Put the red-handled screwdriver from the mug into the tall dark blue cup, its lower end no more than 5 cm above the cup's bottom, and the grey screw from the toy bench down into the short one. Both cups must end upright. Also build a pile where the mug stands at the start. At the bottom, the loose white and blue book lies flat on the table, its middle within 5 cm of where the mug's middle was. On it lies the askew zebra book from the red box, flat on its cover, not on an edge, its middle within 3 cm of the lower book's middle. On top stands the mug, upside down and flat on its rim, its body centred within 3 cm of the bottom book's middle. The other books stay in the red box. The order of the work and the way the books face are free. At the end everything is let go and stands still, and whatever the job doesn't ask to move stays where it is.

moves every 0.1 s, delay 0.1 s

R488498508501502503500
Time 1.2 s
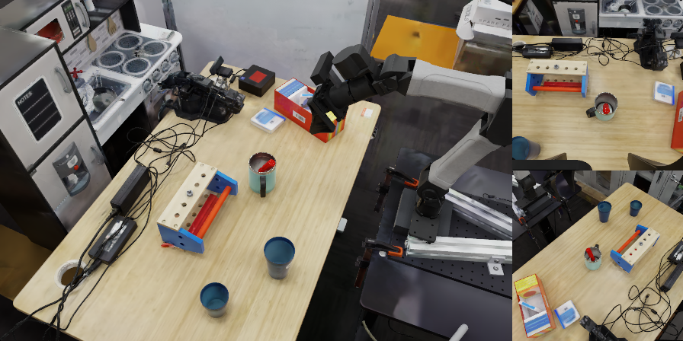C550 R538704460432567529537498593073

R476495517502505506500
R460515526500506502500
R449538533497508497500
R448565537495509492495
R453578537494509490495
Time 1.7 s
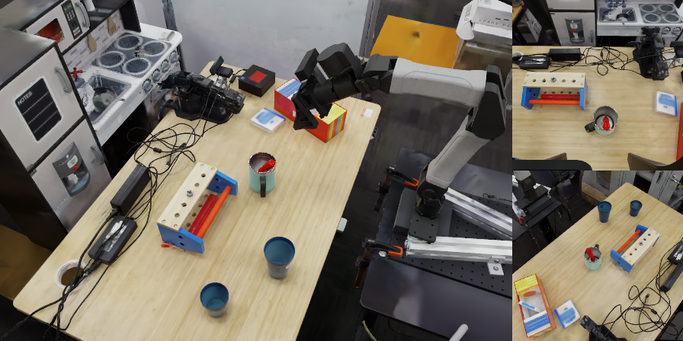C550 R524711467433568530541500591072

R459579535495509491491
R462577534496509493500
R469577531497509493494
R476579528496509492500
R486565522497507493500
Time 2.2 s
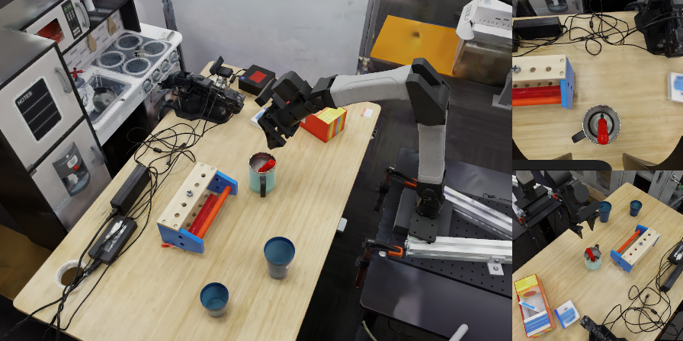C550 R511744477446579529547500588060

R493551517498506495500
R502533507498503495500
R505524500498501495500
R506519499498501496500
R506519499498501496500
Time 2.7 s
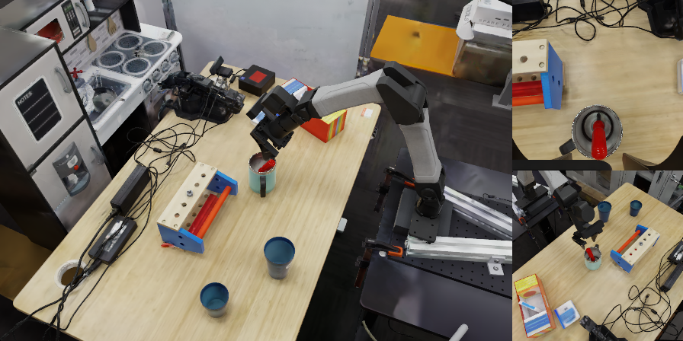C550 R510754480450582528549500587060

R506519499498501496500
R506519499498501496500
R507519498498501495500
R507518498498501496500
R506513498498501496500
R505508499
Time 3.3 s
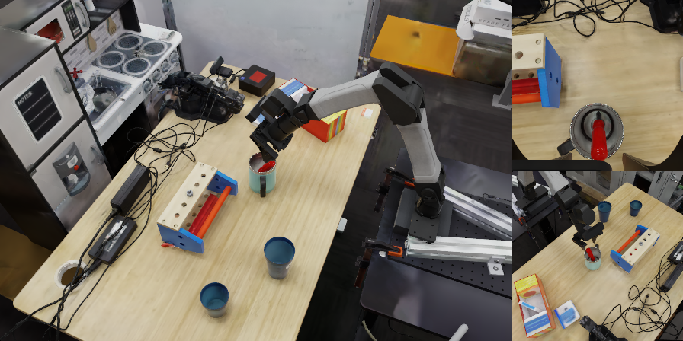C550 R510758480452584527549500587060

R505504499
R504503499
R504502500
R504502500
R504502500
R504502500
R504502499
R503502499
R503502499
R502501499
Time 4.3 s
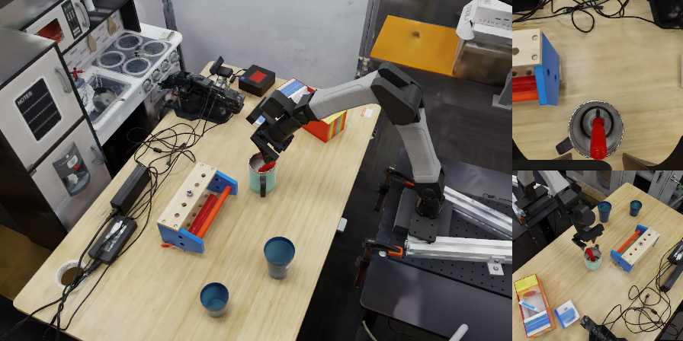C550 R511759479453584527550500587060

hold
hold
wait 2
R496503502501501502500
R492506504502502504500
R492514504502502504500
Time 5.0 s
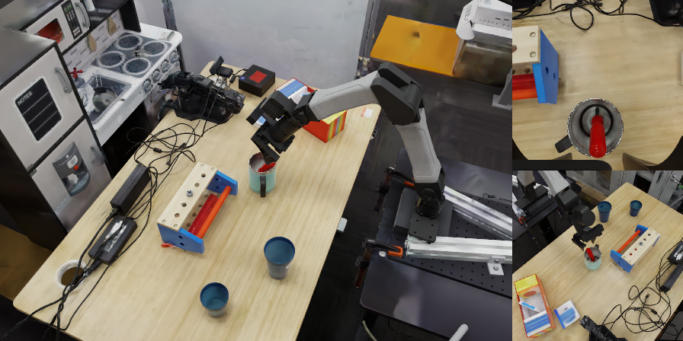C550 R512760479455585527551500586060

R491520505502502504500
R491517504502502504500
R490511504502501504500
R488501505502501505500
R486495505503500506500
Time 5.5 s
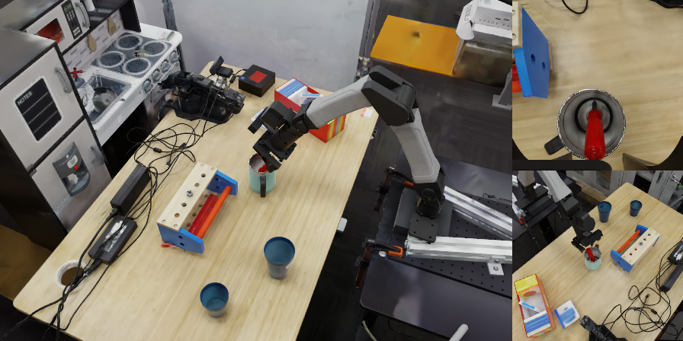C550 R514768479458587527553499585060

R486493505503500506500
R487493505503500506500
R487494504502500506500
R488494504502499505500
R490495503502499504500
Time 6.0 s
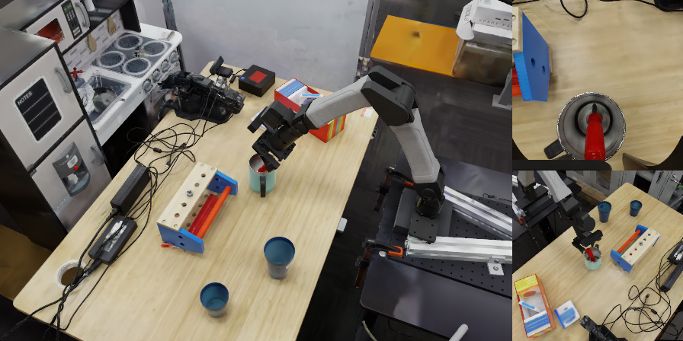C550 R512768480456585528553499585060

R491496502501499504500
R493496501501499503500
R496498500
hold
hold
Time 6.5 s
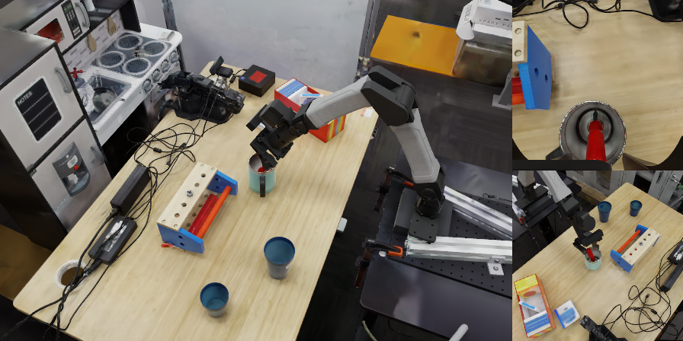C550 R510767481453583530553500585060

hold
R502506498499500498475
R504512497498500497475
R504511498498500497485
R503508498499500498505
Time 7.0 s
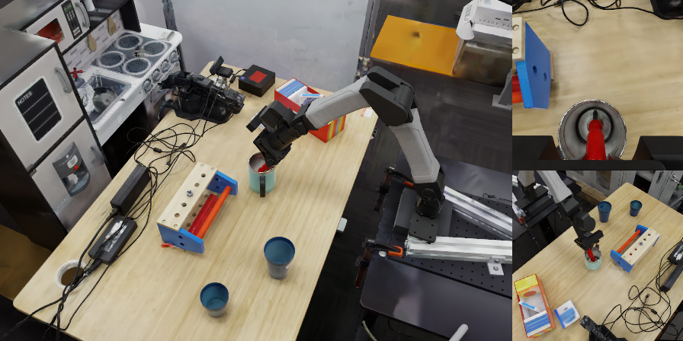C550 R511769480454584529553500585035

R503504498
R503503498
R503502499
R503502499
R503502499
R503502499
R503502499
R503502499
R503502499
R502502499
R502502499499500499467
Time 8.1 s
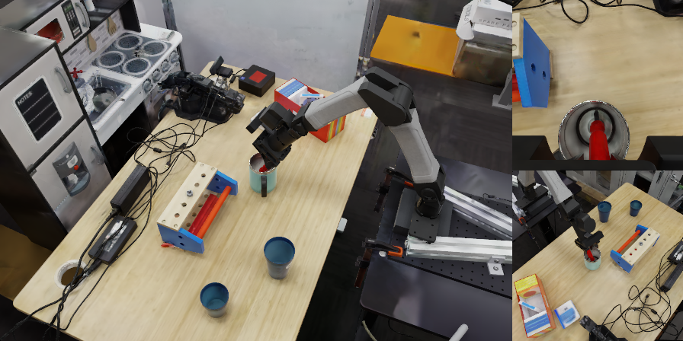C550 R511769480454584529553500585032

R502502499499500499467
R502501500500500499479
R502501499500500499480
R502502499499500499480
R502501500
R508497493494499492490
R514493486489498486490
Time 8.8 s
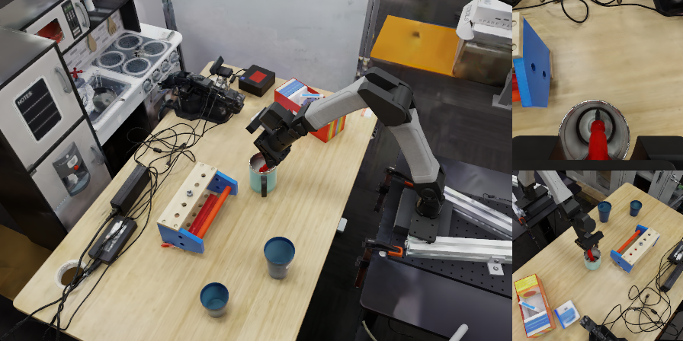C550 R511769480455585528553500585020

R513480486487498482490
R511468488486499480490
R508452490487499482490
R507441491488499484490
R508435488490499488490
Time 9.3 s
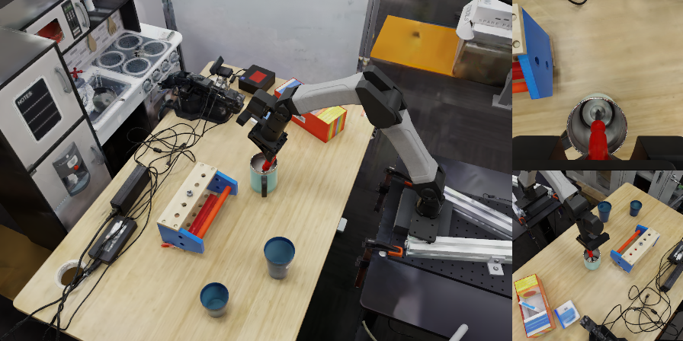C550 R510756479473595518552499585020

R508434485491498490490
R506428480495495497490
R501422477498493503490
R503441456498487502490
R501460437498482500490
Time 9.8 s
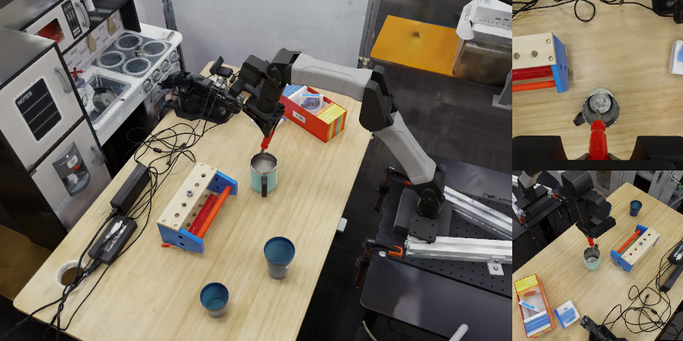C550 R508729477473595515550500587020

R502477419498476499490
R501475412499473503490
R504469414499473507490
R503464418500473511490
R503467426499475512490
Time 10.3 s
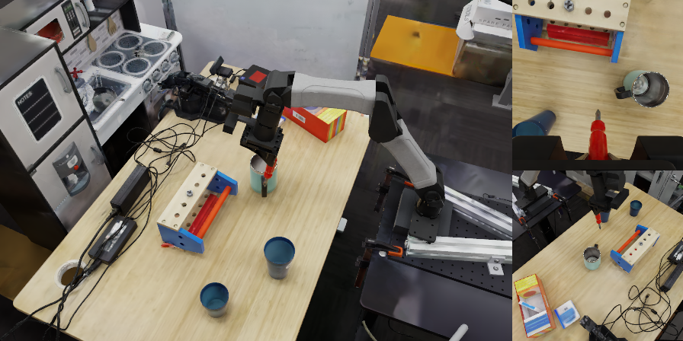C550 R512729442481598504519500598020

R503475431499476512490
R504483436498477511490
R506487439498477510490
R508490441497478510490
R511491441497478510490
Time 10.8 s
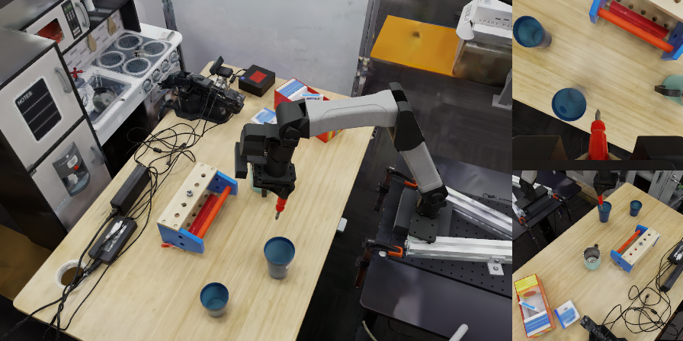C550 R520730415483599499490500599020

R508489454496482510490
R503487465496486510490
R492492485497494509490
R487498500500500507490
R486496503499501507490
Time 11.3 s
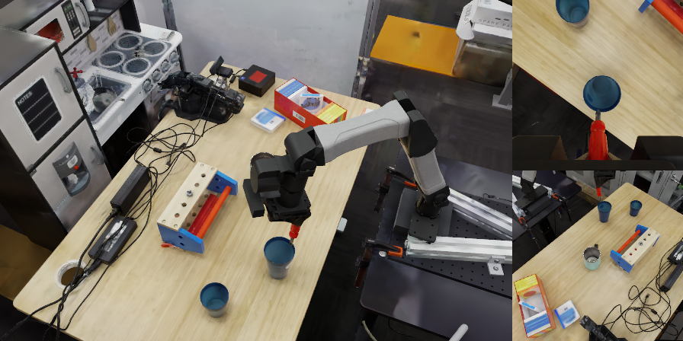C550 R526734403486599496475500597020

R486495503499501507490
R486495502499501507490
R487495501499501507490
R487495501499500507490
R487495501499500507490
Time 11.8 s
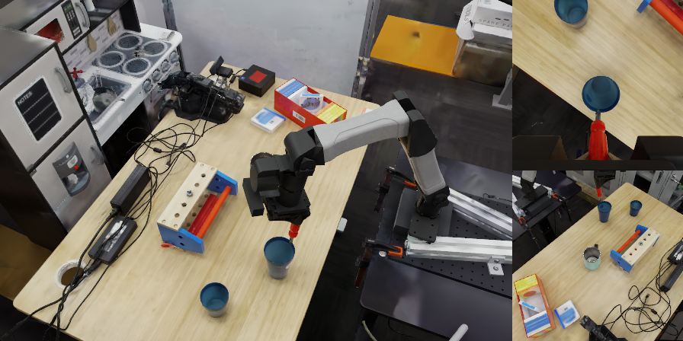C550 R525734403485599496475500597020

R489496501499500506490
R492496501499500505490
R496496501500500503490
R499496500
R501495500
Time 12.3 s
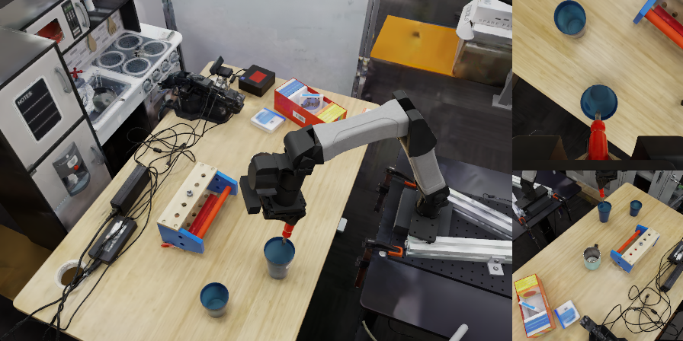C550 R522734403481598495476500597020

R501495500
R501495500
R501496500
R501496500
R501496500
R501496500
R501496500
R501497500
hold
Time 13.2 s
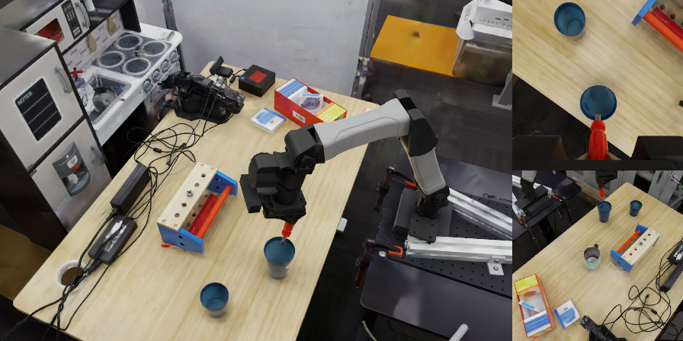C550 R522733403480598495476500597020

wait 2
R489498500499501502490
R477496500499502504490
R473517500499502502490
R475546501501502497490
R486576501502501492490
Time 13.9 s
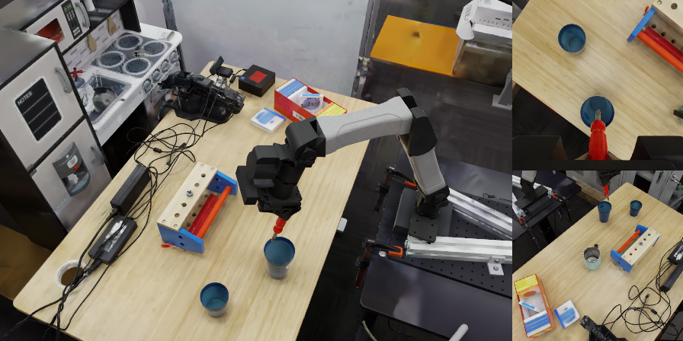C550 R516730403473596494477500597020

R492590501502501490490
R496583501502500492490
R493571500501500496490
R490559499
R492553499500501499490
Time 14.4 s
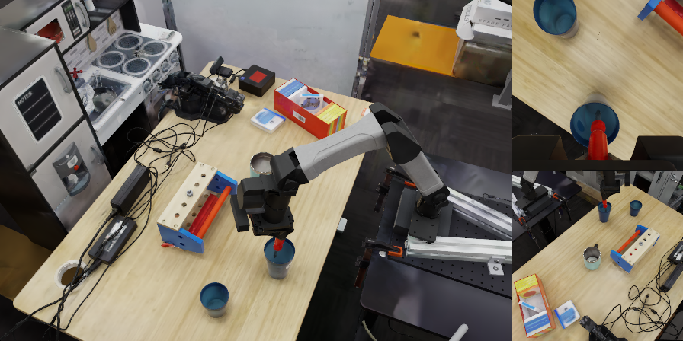C550 R516754404483598496477499597020

R494546500
R497541501500501497490
R500534499501500497490
R502528497501499497490
R503526497501499496490
